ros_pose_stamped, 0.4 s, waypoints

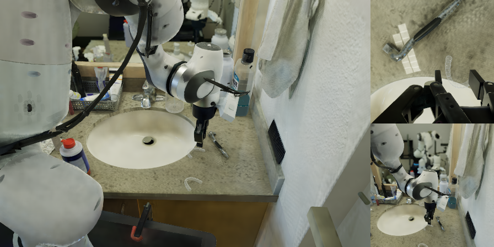R 494 -204 55, 0 1 -100, -100 6 0, 41. Camera -206 -287 714, 75 15 -64, 21 -98 1
pose: {position: {x: 0.4937, y: -0.2041, z: 0.0552}, orientation: {x: -0.685, y: 0.728, z: 0.004, w: 0.002}}
gripper: {position: 0.0412}

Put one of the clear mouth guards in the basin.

pose: {position: {x: 0.4995, y: -0.2077, z: 0.0380}, orientation: {x: -0.687, y: 0.727, z: 0.003, w: 0.001}}
